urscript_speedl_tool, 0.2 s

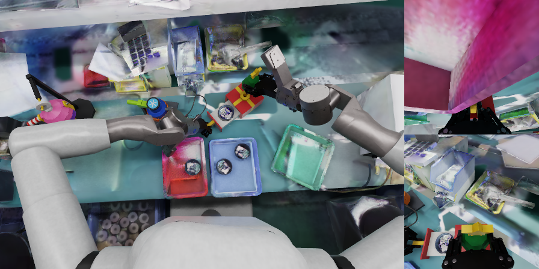R 148 677 372, -46 65 61, 80 0 61, 50. L -6 821 262, 38 88 29, -61 0 80, 12. Camera 855, -3 96 27, 100 4 0

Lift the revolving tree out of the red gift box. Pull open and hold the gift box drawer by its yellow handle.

speedl(in_tool([0.000, -0.002, 0.000, 0.00, 0.00, 0.00]), a=5) # right
rq_move(229) # right
speedl(in_tool([-0.004, 0.000, -0.002, 0.00, 0.01, 0.00]), a=5) # left
rq_move(255) # left
